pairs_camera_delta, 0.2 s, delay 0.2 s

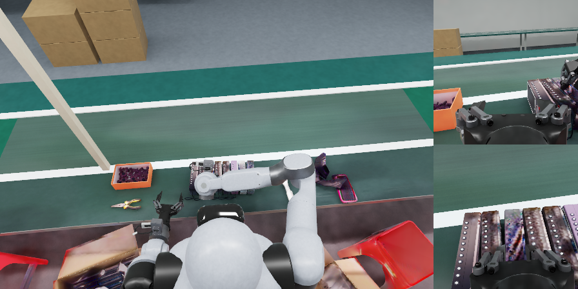R -33 152 1329, 4 -1 100, 100 1 -4, 34. L -207 220 1223, 9 -63 77, 100 6 -7, 90. Camera 1256, -2 -57 -82

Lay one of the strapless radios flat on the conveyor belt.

R: position x=+0 y=-18 z=-27 rotation rx=+0.1 ry=-0.9 rz=-1.9 grip=-34
